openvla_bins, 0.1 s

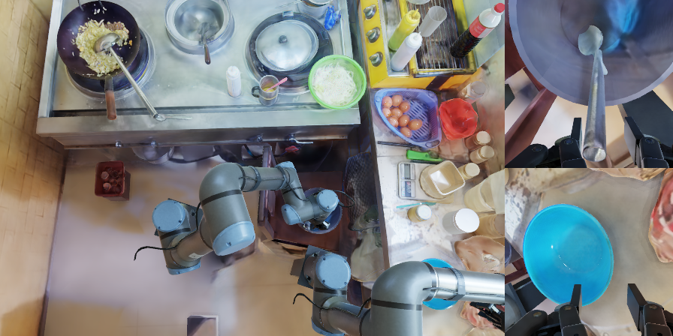R 750 467 1235, -25 -1 97, 66 73 18, 44. L 244 235 1576, -6 40 91, 85 50 -16, 40. Camera 2303, 0 -26 -97

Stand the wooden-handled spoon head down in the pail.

128 128 128 128 128 128 127 129 119 113 129 130 126 116
